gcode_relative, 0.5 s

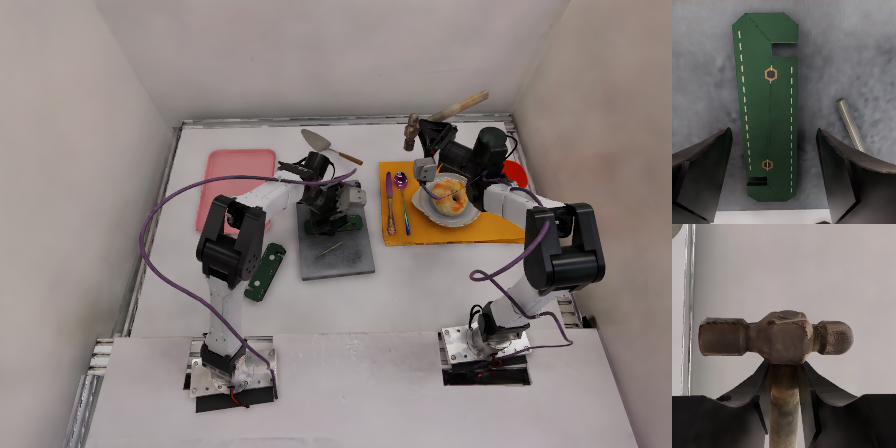R 473 -206 275, 69 73 -6, 9 0 100, 20. L 360 31 55, -2 -53 -85, -100 1 1, 70. Camera -148 63 954, 49 -4 -87, -11 -99 -2

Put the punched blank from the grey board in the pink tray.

T1 G91 G1 X0.0 Y0.0 Z0.0 A0.0 B0.0 C0.0 S0.0
T2 G91 G1 X-0.2 Y0.2 Z-14.2
